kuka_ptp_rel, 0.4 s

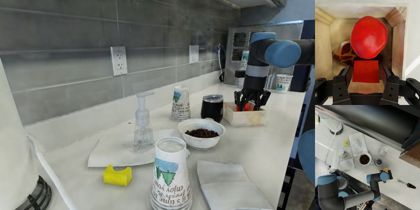R joints -221 -89 129 -135 -90 -5, 409 -181 51, 7 -5 -100, -59 -81 0, 48. Camera 96 532 317, 76 -57 -32, -61 -79 -3

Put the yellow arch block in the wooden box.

PTP_REL {A1 0.15, A2 -2.66, A3 -2.31, A4 4.98, A5 -0.02, A6 0.37}
GRIP(48.2)
